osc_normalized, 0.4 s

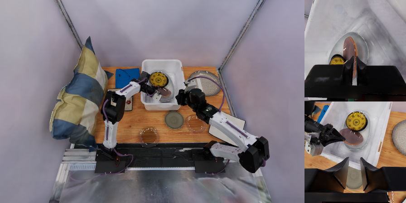R 315 -124 216, 84 35 -42, 33 -93 -12, 34. L 410 -5 99, -3 -81 -59, -70 43 -57, 3. Camera -168 54 963, 51 -1 -86, 0 -100 1

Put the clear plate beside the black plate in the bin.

[-0.325, 0.043, -0.135, -0.389, -0.117, 0.205, 0.22, 0.052, -0.033, -0.115, 0.098, 0.119, -0.010, 0.36]
